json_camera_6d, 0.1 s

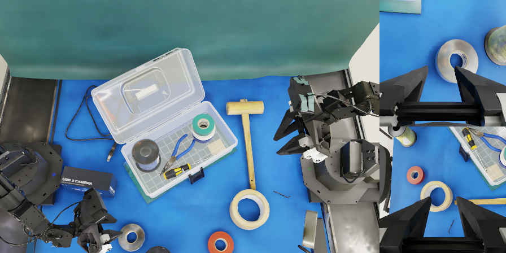R 207 41 768, -64 48 60, -3 -79 61, 33. L -204 278 924, 63 17 76, 50 66 -56, 35. Camera 1018, 2 -40 -91
{"right": {"position": [0.207, 0.041, 0.768], "rotation": [-0.767, -0.377, -0.520, -0.027, -0.790, 0.612], "gripper": 0.033}, "left": {"position": [-0.204, 0.278, 0.924], "rotation": [0.597, -0.729, -0.335, 0.496, 0.664, -0.560], "gripper": 0.035}}

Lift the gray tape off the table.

{"right": {"position": [0.207, 0.041, 0.768], "rotation": [-0.767, -0.375, -0.520, -0.028, -0.791, 0.611], "gripper": 0.033}, "left": {"position": [-0.192, 0.286, 0.939], "rotation": [0.595, -0.731, -0.335, 0.497, 0.662, -0.561], "gripper": 0.036}}
